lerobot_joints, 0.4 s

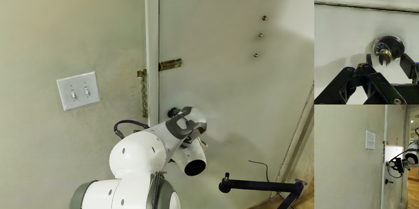R joints -2 25 -32 -103 141 147 -50, 716 -383 380, 96 -21 -21, 22 4 97, 45. Camera -130 -3 1146, 75 -26 -60, -33 -94 0
{"j1.pos": -2.1, "j2.pos": 24.7, "j3.pos": -31.9, "j4.pos": -103.4, "j5.pos": 140.9, "j6.pos": 146.7, "j7.pos": -50.4, "grip.pos": 54}

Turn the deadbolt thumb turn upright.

{"j1.pos": -3.1, "j2.pos": 25.8, "j3.pos": -31.2, "j4.pos": -102.5, "j5.pos": 138.3, "j6.pos": 145.2, "j7.pos": -47.1, "grip.pos": 1}
